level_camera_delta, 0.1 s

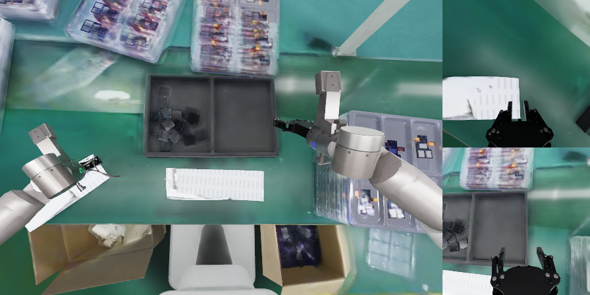R 227 572 172, -14 87 47, 99 14 3, 67. L -401 708 49, -18 97 18, 79 4 61, 25. Camera 751, 5 99 16, 100 -5 0

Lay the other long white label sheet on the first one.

R500500500500500500502 L499506500500499501499
